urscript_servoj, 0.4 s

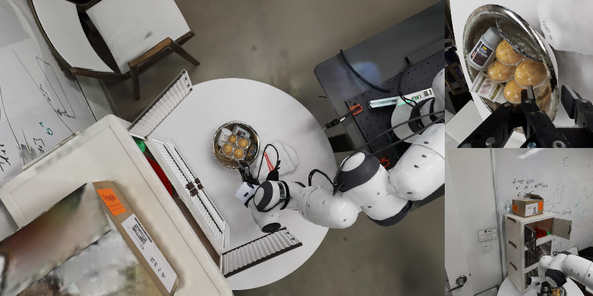R joints 17 83 -19 -80 -40 143 65, 570 -124 78, -5 -69 -72, 25 69 -68, 37. Camera 622 -167 1602, -1 -4 -100, -89 46 -1
servoj([0.2921, 1.4540, -0.3294, -1.4040, -0.7011, 2.5017, 1.1386])
rq_move(147)

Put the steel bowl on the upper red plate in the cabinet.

servoj([0.2858, 1.4796, -0.3384, -1.3776, -0.7155, 2.5318, 1.1344])
rq_move(190)
